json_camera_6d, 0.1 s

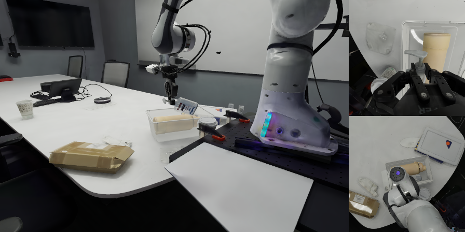R -14 -67 905, 4 95 30, -32 -27 91, 26. Camera 431, 0 -94 -33
{"arm": {"position": [-0.014, -0.067, 0.905], "rotation": [-0.945, 0.135, -0.297, -0.323, -0.267, 0.908], "gripper": 0.026}}

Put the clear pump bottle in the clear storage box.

{"arm": {"position": [-0.005, -0.071, 0.911], "rotation": [-0.948, 0.167, -0.270, -0.306, -0.253, 0.918], "gripper": 0.000}}
